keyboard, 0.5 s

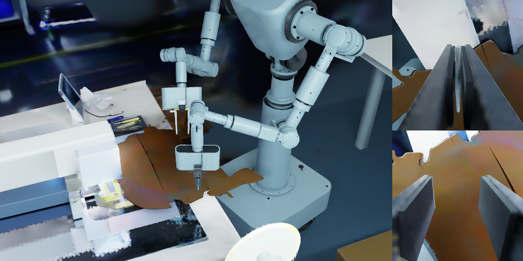R -54 1151 1581, 2 85 -53, -100 0 -4, 37. L 8 1251 1371, 2 100 1, -100 2 3, 5. Base. Head -15 53. Camera 1367, 0 59 81, 100 0 0

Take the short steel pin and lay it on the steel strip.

R> a1 w1 x1 L> a65 r73 w161 q4 j1 x5 B 0 0 -0.2
